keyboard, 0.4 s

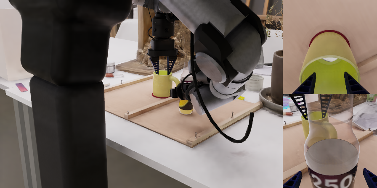R 163 377 1106, -16 21 97, 99 1 16, 85. L 90 372 1291, 1 100 0, 97 -1 24, 43. Camera 466, 0 33 94, 100 -1 0

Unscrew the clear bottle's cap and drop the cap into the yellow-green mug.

R> d4 r5 s23 L> a1 r27 x1
